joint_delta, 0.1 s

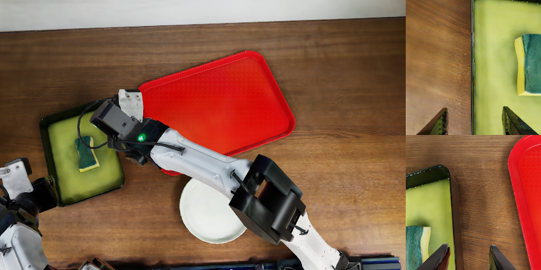R joints 56 130 108 -30 16 49, 366 213 112, 55 33 -76, 15 -94 -30, 31. L joints 51 68 29 -18 27 23, 231 411 87, 66 9 -74, 30 -94 15, 43. Camera 26 25 889, 37 -1 -93, -4 -100 0

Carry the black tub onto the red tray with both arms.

R506642683456527408509 L500501490507509499499
